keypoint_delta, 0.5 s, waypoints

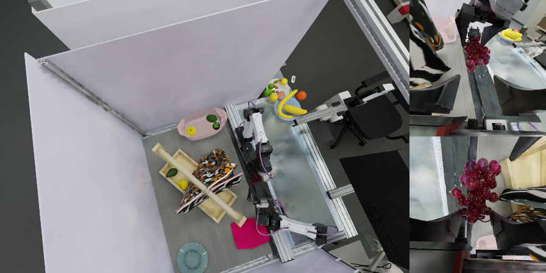R 323 1228 71, 0 87 -49, -91 -20 -37, 71. L 341 1223 -67, -2 8 100, 99 -14 3, 85. Camera 1432, 0 97 23, 100 0 0

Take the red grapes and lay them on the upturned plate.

R499500501462492485535508515 L501495545502499501494501499
